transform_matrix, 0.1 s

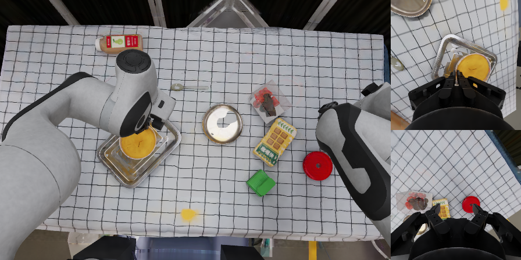R 506 -437 153, 0 0 -100, -67 -74 0, 85. L 498 116 84, -21 8 -97, -91 33 23, 5. Camera 347 -50 911, 17 1 -99, 7 -100 0
right matrix: 0.741 -0.672 -0.003 0.506 -0.672 -0.741 -0.002 -0.437 -0.001 0.003 -1.000 0.153; gripper: 0.085
left matrix: -0.345 -0.914 -0.212 0.498 -0.938 0.335 0.085 0.116 -0.006 0.228 -0.974 0.084; gripper: 0.005

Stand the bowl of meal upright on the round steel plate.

right matrix: 0.739 -0.673 -0.002 0.506 -0.673 -0.739 -0.003 -0.437 0.000 0.004 -1.000 0.153
left matrix: -0.206 -0.949 -0.238 0.507 -0.979 0.200 0.049 0.072 0.001 0.243 -0.970 0.128; gripper: 0.000
